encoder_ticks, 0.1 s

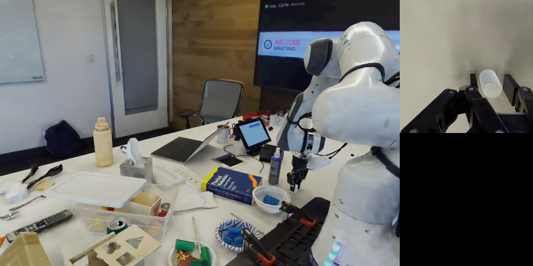R joints -55 59 0 -100 0 160 -50, 498 361 21, 0 0 -100, -99 10 0, 38. Camera -559 -98 652, 64 69 -33, 74 -67 3
1424,2725,2052,910,2052,3874,1482,38

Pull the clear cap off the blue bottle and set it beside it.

1425,2722,2052,906,2052,3876,1482,38
